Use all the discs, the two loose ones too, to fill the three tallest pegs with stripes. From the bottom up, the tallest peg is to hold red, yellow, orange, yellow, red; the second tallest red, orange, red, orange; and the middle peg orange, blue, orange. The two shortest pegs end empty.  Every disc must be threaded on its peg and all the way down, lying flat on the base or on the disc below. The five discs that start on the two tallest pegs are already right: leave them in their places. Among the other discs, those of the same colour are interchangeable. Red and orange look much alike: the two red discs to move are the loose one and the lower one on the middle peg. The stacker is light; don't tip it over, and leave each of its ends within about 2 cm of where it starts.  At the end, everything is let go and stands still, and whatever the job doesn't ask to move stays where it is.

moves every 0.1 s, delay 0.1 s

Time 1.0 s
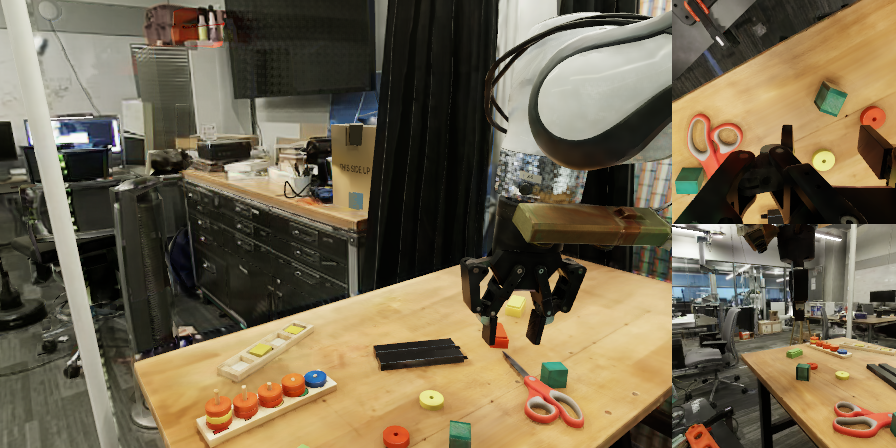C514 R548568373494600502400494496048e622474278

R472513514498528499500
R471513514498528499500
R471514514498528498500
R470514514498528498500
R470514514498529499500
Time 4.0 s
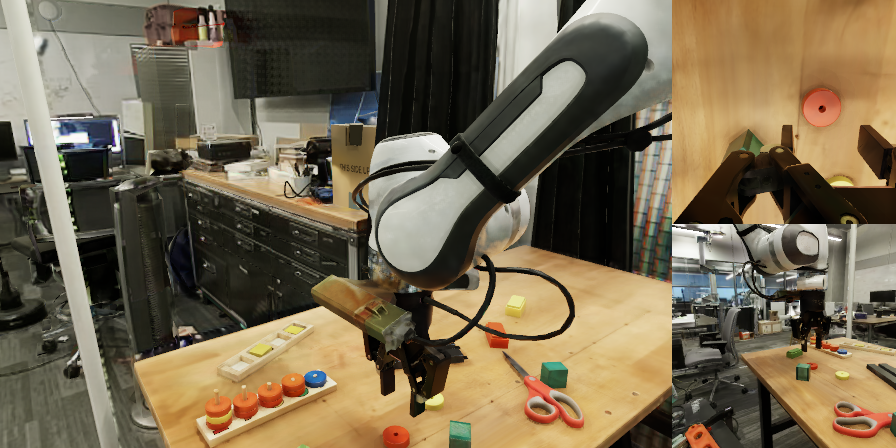C514 R519595383500600500441500581048e591466313

hold
hold
hold
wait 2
R498509500
R496519502
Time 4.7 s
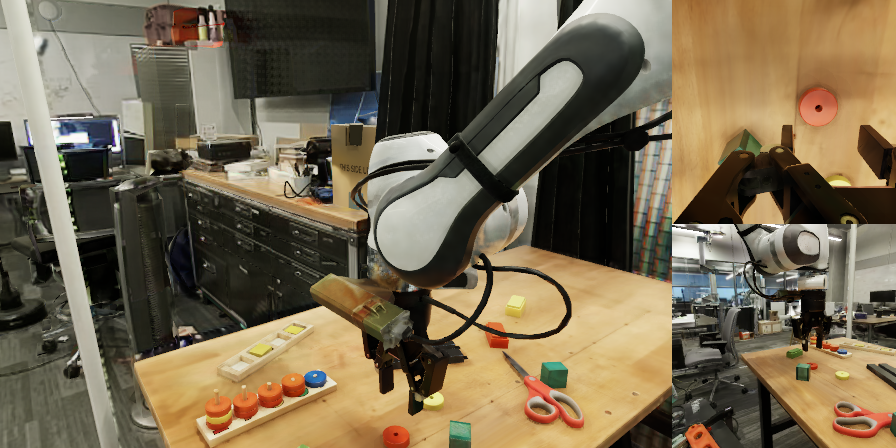C514 R519595383501600500441500581048e590466315

R495526502
R497529501
R498527500
R499523500
R500517500
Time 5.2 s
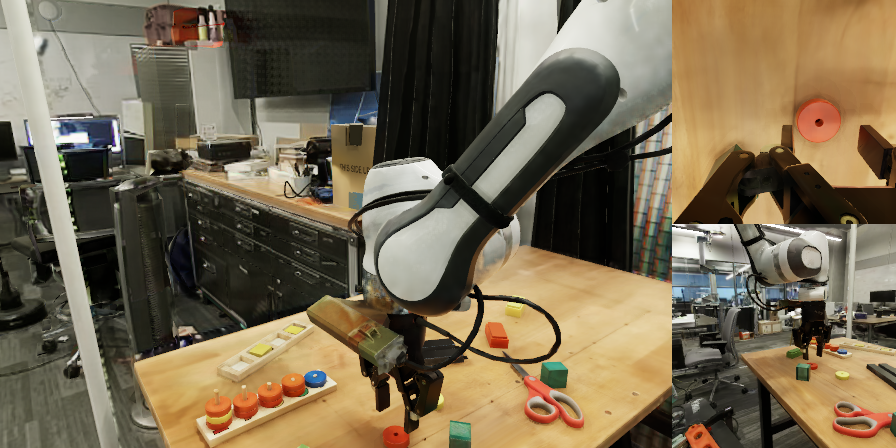C514 R517604384501600499441501581048e588467321

R501513500
R501511500
R501511499
R502511499
R502511499
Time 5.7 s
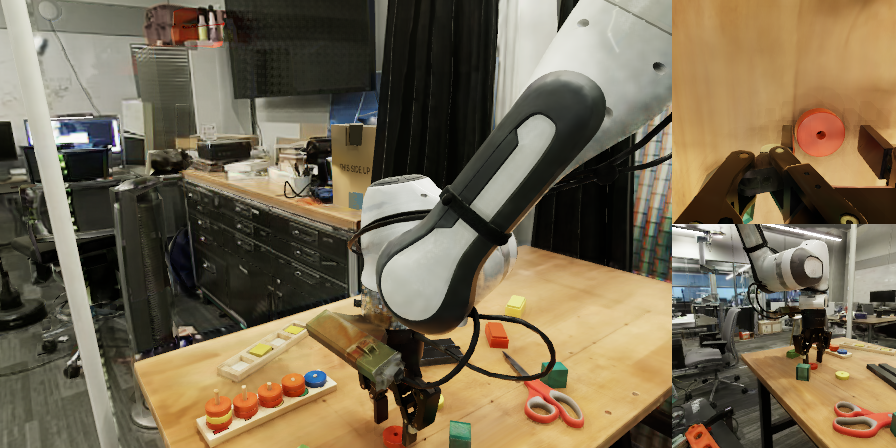C514 R517608384501600499441501581048e586468325

R503508499
R503505499
R503503500
R503502500
R503501500
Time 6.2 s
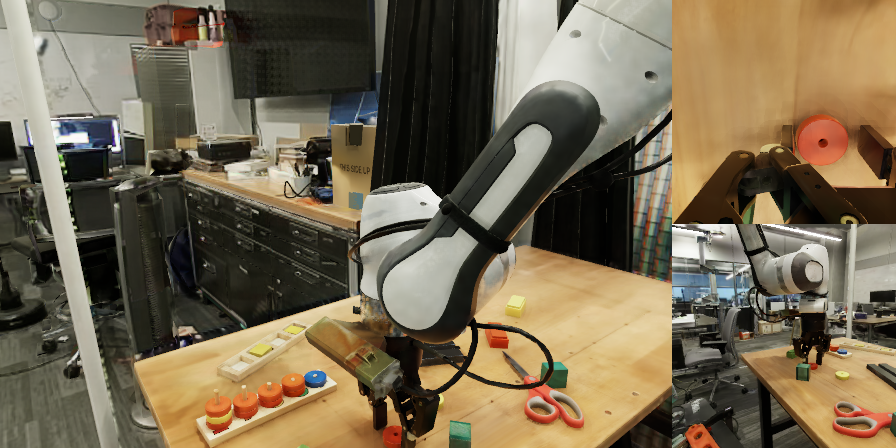C514 R517610384500600499441501581048e586469327

R504501500
R504501499
R504501499
R503501500
R502500500
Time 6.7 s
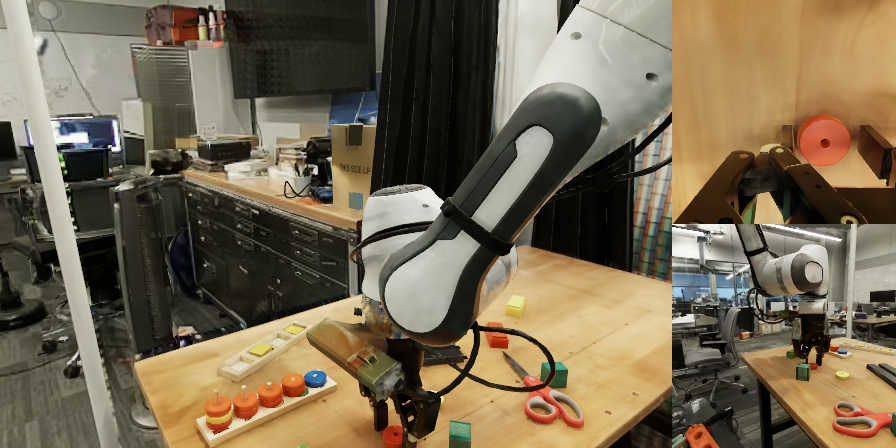C514 R517610384500600499441501581048e586469327

R502500500
R502499499
R502499499
R502499499
R501495499
R500491499
R500490498
R500490497
R501495496
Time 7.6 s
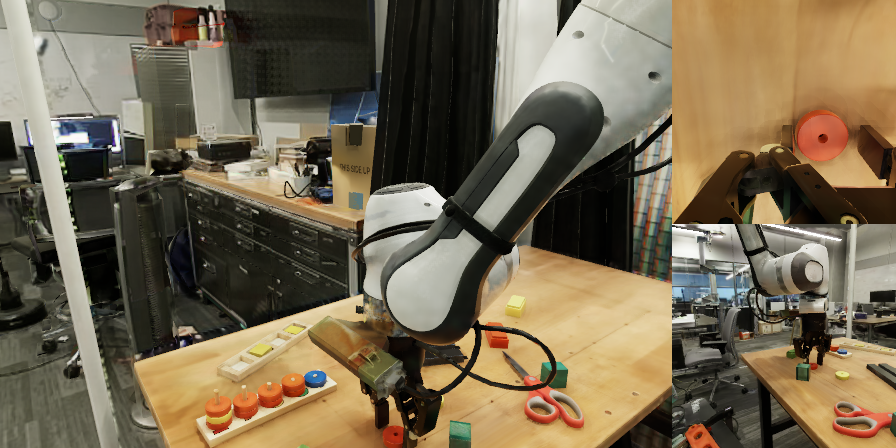C514 R517609384500600500442500581048e586469326

R500499495
R500499496
R498498497
R497498498
R497497498
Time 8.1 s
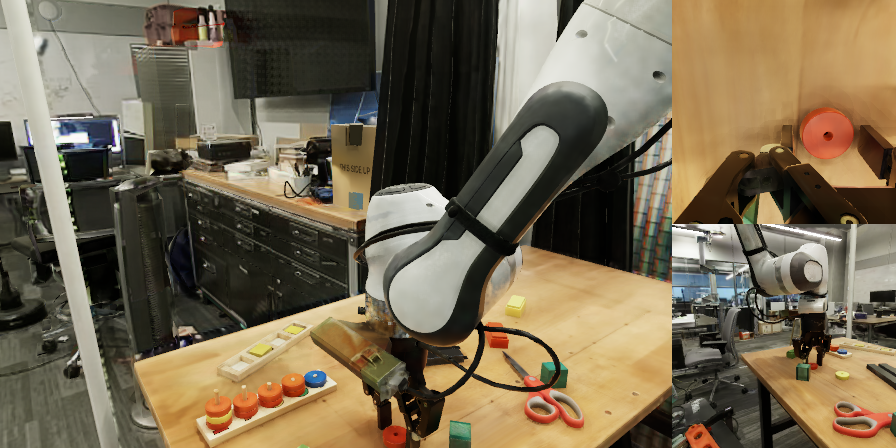C514 R518610384500600500442500581048e586469326

R497497498
R497497498
R497497498
R497497498
R498497499
R499497500
R499498500
hold
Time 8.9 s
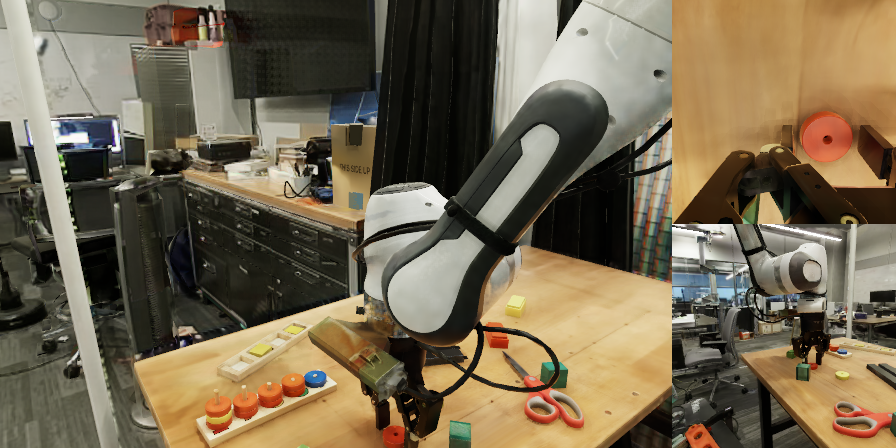C514 R518609383500600500442500581048e586468325

hold
hold
hold
hold
hold
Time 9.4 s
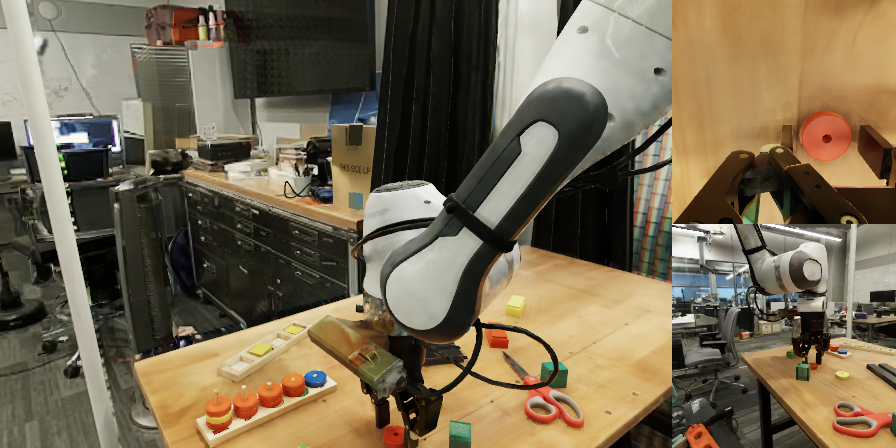C514 R518609383500600500442500581048e586468325

R500501500500500501460
R500501500500500501460
R500501500500500500460
R500501500500500500464
R500501500500500500464
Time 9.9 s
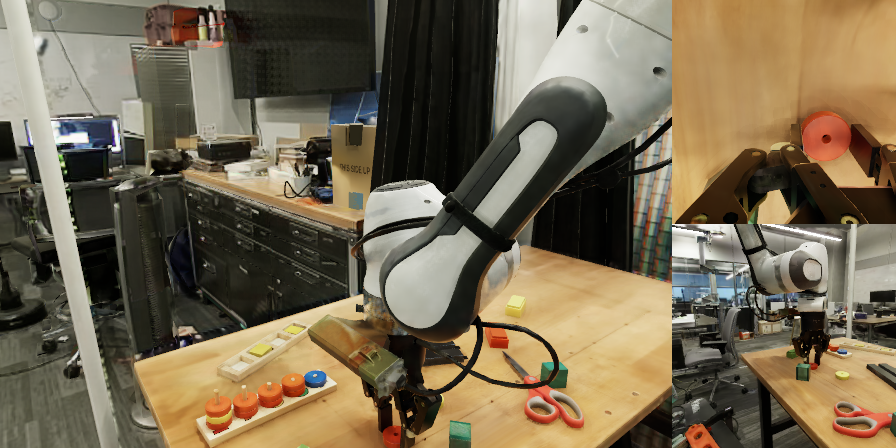C514 R517609383500600499441501581036e586468325

R500501500500500500464
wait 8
R500494500
R500487500
R500471500501500501490
R500456500
R496447501503500503490
